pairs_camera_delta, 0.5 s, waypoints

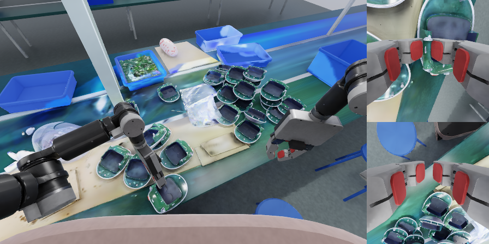R 389 147 673, -2 61 79, -97 -21 14, 20. L -111 289 747, 18 78 60, 57 42 -71, 14. Base. Camera 808, 1 -61 -79

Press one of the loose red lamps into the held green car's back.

R: position x=+0 y=+0 z=+0 grip=+1 | L: position x=+1 y=+3 z=+3 rotation rx=+0.1 ry=+0.3 rz=+0.3 grip=-1 | base forward=+0 left=+0 turn_left=+0.0
